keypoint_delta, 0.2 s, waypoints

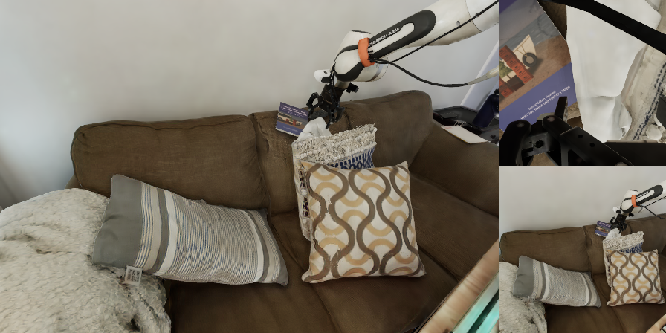R 308 375 892, -16 98 11, 71 19 -68, 87. Camera 947, 3 57 82, 100 -5 0

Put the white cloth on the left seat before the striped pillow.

R497515506504499507507501511
